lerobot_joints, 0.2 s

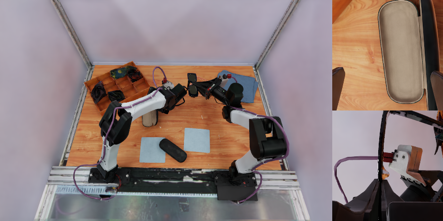R joints 8 92 42 53 -40 95, 390 -110 253, 66 75 4, -2 7 -100, 3. L joints -45 115 92 -57 -46 -28, 348 108 117, 59 43 -69, -4 -83 -55, 88. Camera -166 12 957, 50 2 -87, 2 -100 -1
{"right_j1.pos": 8.4, "right_j2.pos": 91.9, "right_j3.pos": 41.9, "right_j4.pos": 53.3, "right_j5.pos": -40.0, "right_j6.pos": 95.3, "right_grip.pos": 4, "left_j1.pos": -45.5, "left_j2.pos": 115.4, "left_j3.pos": 92.1, "left_j4.pos": -56.9, "left_j5.pos": -46.4, "left_j6.pos": -27.9, "left_grip.pos": 99}

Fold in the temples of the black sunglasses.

{"right_j1.pos": 8.5, "right_j2.pos": 91.8, "right_j3.pos": 41.4, "right_j4.pos": 53.0, "right_j5.pos": -39.9, "right_j6.pos": 94.6, "right_grip.pos": 0, "left_j1.pos": -39.9, "left_j2.pos": 102.9, "left_j3.pos": 82.3, "left_j4.pos": -47.2, "left_j5.pos": -29.6, "left_j6.pos": -25.5, "left_grip.pos": 100}
